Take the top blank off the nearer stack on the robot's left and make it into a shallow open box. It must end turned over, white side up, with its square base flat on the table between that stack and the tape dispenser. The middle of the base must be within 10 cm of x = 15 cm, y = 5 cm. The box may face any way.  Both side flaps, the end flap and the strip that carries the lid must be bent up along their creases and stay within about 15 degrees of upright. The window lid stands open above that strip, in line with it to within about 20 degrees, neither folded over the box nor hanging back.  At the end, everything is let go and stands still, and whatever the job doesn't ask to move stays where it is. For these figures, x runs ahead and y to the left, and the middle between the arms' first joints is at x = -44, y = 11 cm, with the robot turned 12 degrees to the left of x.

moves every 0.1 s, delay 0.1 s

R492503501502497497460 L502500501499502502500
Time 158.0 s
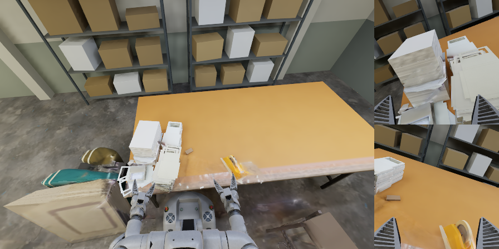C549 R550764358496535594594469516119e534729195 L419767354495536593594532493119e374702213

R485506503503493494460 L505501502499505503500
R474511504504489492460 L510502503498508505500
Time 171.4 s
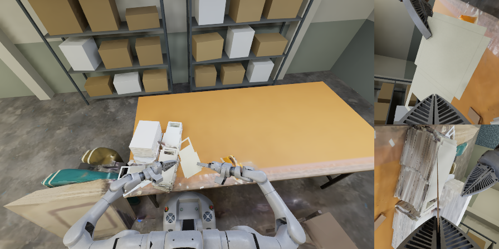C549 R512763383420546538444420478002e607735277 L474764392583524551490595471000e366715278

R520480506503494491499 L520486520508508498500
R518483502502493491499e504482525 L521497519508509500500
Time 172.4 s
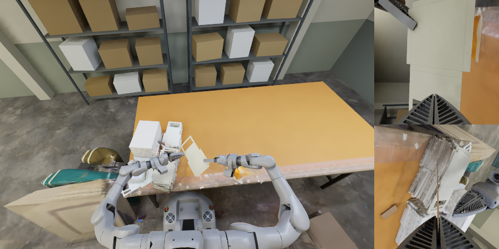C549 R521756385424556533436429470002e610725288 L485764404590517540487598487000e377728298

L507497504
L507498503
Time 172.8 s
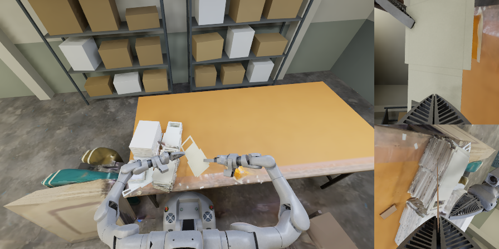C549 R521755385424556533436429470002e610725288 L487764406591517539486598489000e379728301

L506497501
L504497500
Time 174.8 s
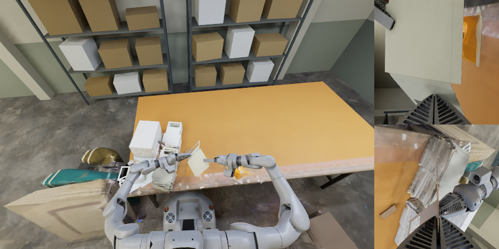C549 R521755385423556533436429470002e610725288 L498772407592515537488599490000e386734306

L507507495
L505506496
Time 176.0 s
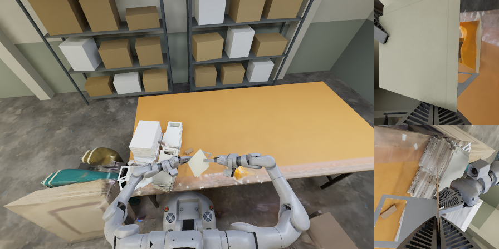C549 R521755385423556532436429470002e610725288 L503774402592515537488599490000e386736303

L497502502
L498502502
L498501501
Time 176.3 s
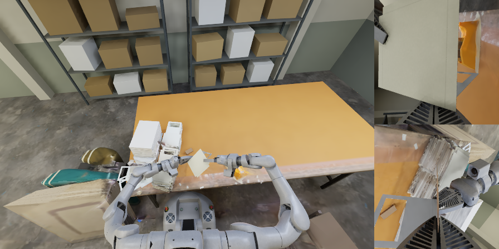C549 R521755385423556532436429470002e610725288 L502775403592515537488599490000e386736303

hold
hold
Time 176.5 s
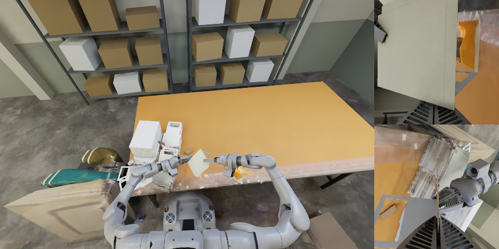C549 R521755385423556532436429470002e610725288 L502775403591516537487599489000e386736303

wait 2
L486496500501500500500
L471493499502499501500
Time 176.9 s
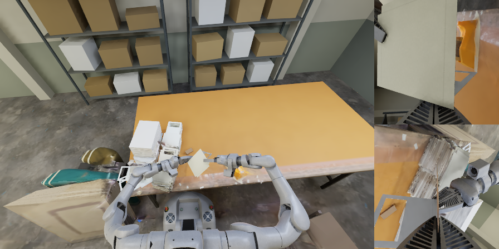C549 R521755385423556532436429470002e610725288 L500774403591516538487599490000e385735302

L466492497502498501500
L476499481
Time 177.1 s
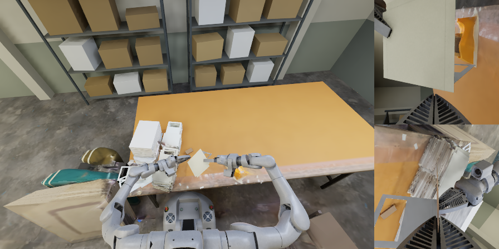C549 R521755385423556532436429470002e610725288 L493772403590516540486599492000e382734299

L485505467501499501500
L488509461501499501500
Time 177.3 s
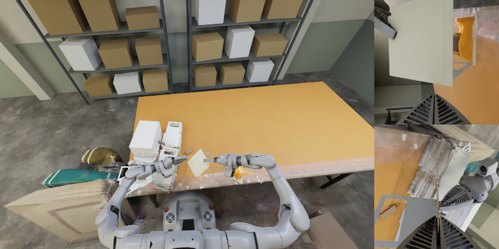C549 R521755385423556532436429470002e610725288 L490772398590516541486599493000e378733293

L492509471
L504510472
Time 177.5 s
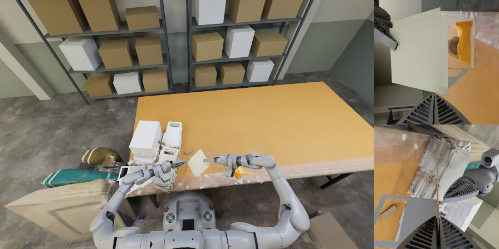C549 R521755385423556532436429470002e610725288 L488773391590516541486599493000e375732288

L513505471
L516505469
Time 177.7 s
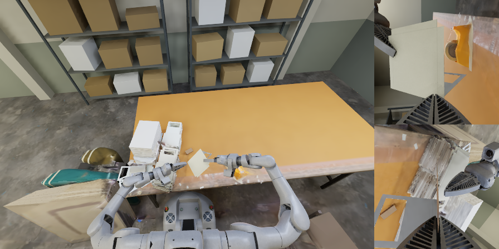C549 R521755385423556532436429470002e610725288 L491773387590515541487599493000e374732284

L510506478
L510510489
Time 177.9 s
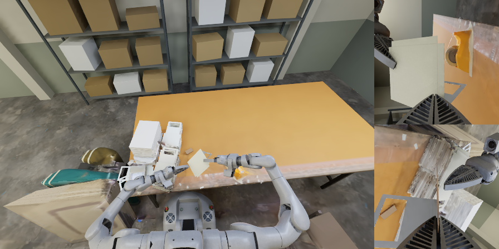C549 R521755385423556532436429470002e610725288 L493774382590515541487599493000e373733282

L511513496
L511510497
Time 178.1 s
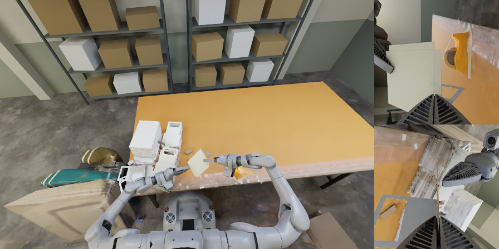C549 R521755385423556532436429470002e610725288 L495776381590516541486599493000e374734281

L508508501
L507508502
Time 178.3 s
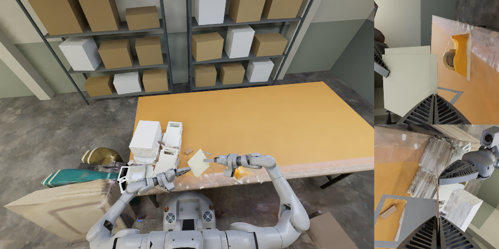C549 R521755385423556532436429470002e610725288 L497777381590516541486599493000e375735281

L506505503
L506503503
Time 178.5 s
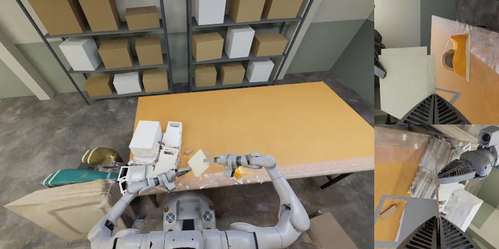C549 R521755385424556532436429470002e610725288 L498778381590516541486599493000e376736282

L506503503
L506503503
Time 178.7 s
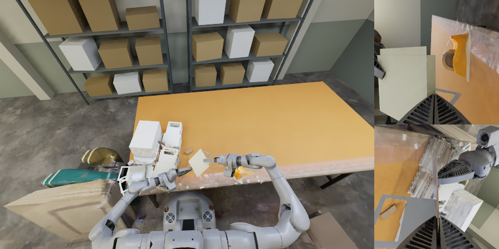C549 R521755385424556532436429470002e610725288 L499778382590516541486599493000e376737282

L504503503
L504503503
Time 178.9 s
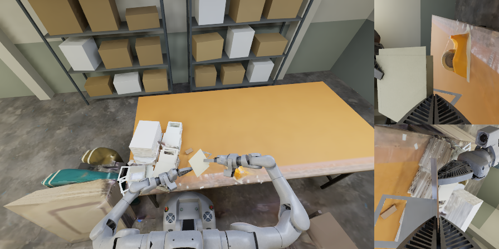C549 R521755385424556532436429470002e610725288 L500779382590516541486599493000e377737283

L505503503
L504502502
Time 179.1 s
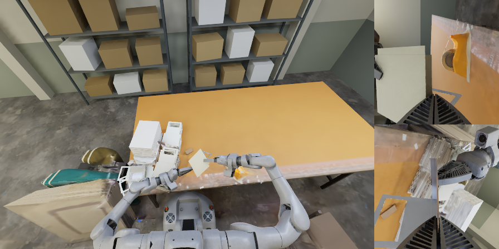C549 R521755385424556532436429470002e610725288 L501779383590516541486599492000e377738283

L502502501
L501502501
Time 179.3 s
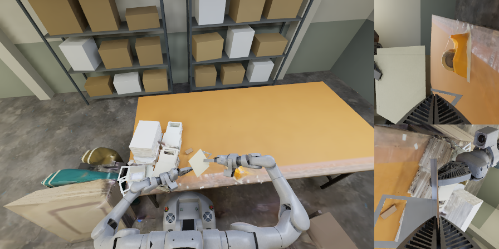C549 R521755385424556532436429470002e610725288 L501779383590516541486599493000e378738284

L501502501
L501502500
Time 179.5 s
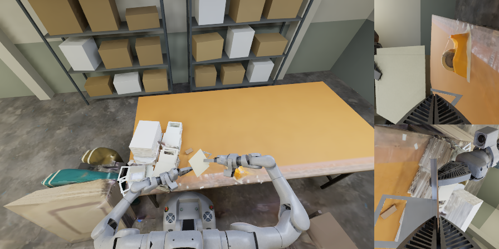C549 R521755385424556532436429470002e610725288 L501779383590516541486599493000e378738284

hold
hold
hold
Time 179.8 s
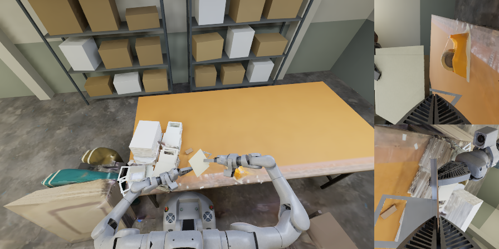C549 R521755385424556532436429470002e610725288 L501779383590516541486599493000e378738283

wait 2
L494500487501499500500
L488499474
L495494465501499500500
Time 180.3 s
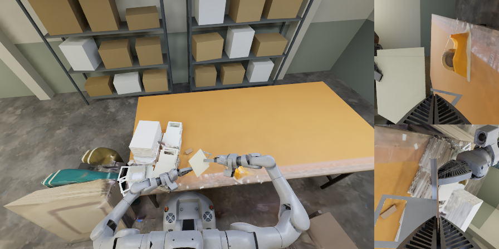C549 R521755385424556532436429470002e610725288 L499778379589515542486599494000e376737280

L504490464501498500500
L509486464
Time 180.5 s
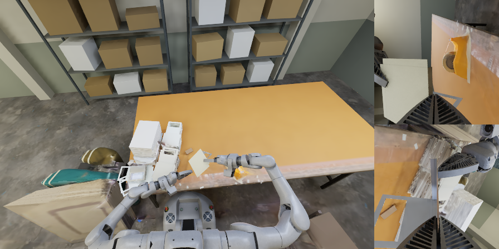C549 R521755385424556532436429470002e610725288 L500775373589514544486599496000e373735274

L521483466500498501500
L533477468501497502500
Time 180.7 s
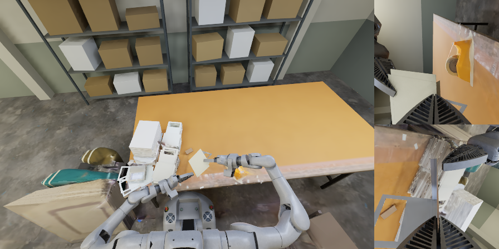C549 R521755385424556532436429470002e610725288 L503773367588515545485599496000e372734270

L529487482
L518498497
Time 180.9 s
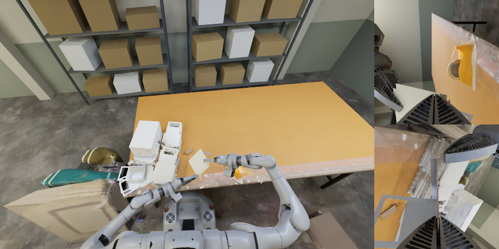C549 R521755385424556532436429470002e610725288 L510769363587516547484599496000e373736268

L508503503
L505503505
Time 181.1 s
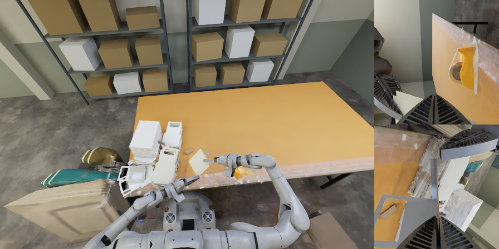C549 R521755385424556532436429470002e610725288 L512770363587515547485599496000e374738268

L505506504
L504505504
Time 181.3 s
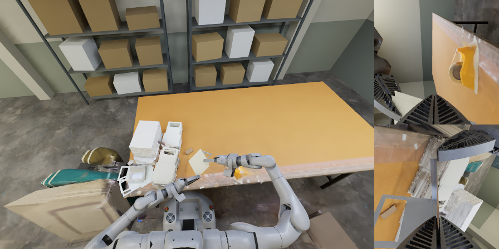C549 R521755385424556532436429470002e610725288 L513771364587515547485599496000e375739268

L503503504
L503503503
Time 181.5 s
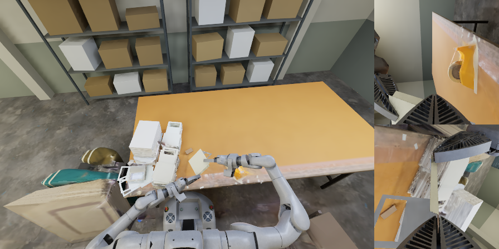C549 R521755385424556532436429470002e610725288 L513772365587515547485599496000e376740269

L503503503
L502502501
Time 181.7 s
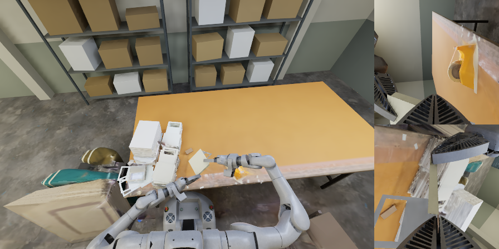C549 R521755385424556532436429470002e610725288 L513773366587515547485599496000e377741270

L503502501
L503503501
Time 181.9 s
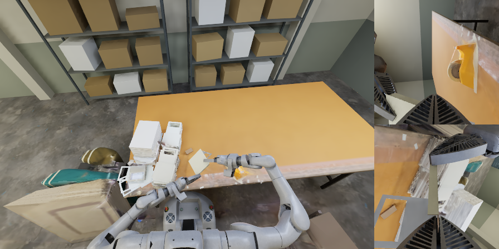C549 R521755385424556532436429470002e610725288 L514773366587515547485599496000e377741270

L503502501
hold
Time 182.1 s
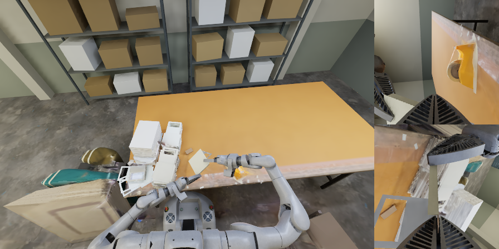C549 R521755385424556532436429470002e610725288 L514774367587515547485599496000e378742270

hold
L500500498
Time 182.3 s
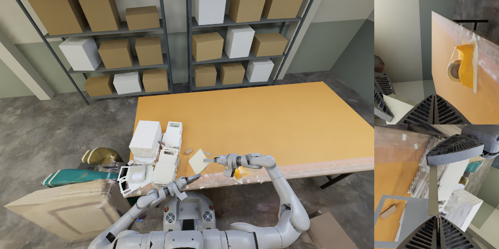C549 R521755385424556532436429470002e610725288 L514774367587515547485599496000e378742271

L500500498
hold
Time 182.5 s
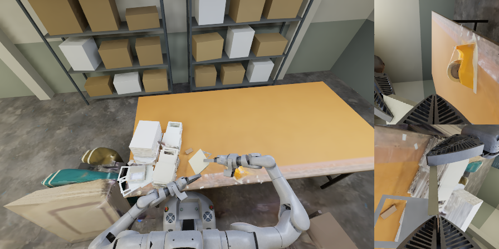C549 R521755385424556532436429470002e610725288 L514774367587515547485599496000e378742271

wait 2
L496494494
L493488488
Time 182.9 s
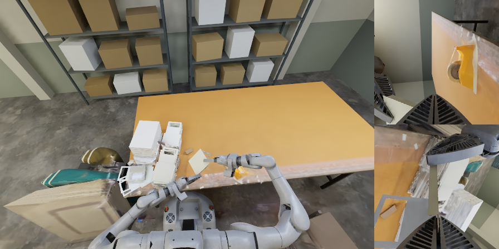C549 R521755385424556532436429470002e610725288 L514773366587515547484599497000e377741270

R503505503502498497499 L485484480500501499500
R506509507504497495499 L478485477
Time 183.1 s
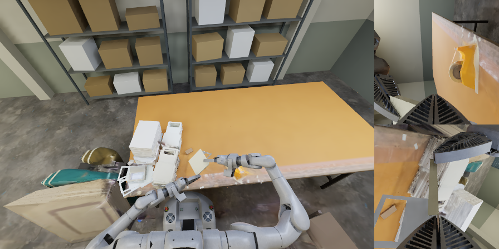C549 R521756385424556533435431469002e609725289 L511769363587514547485599498000e374737267

R504506505503498496499 L485494483
R506510508505496494499 L484497482
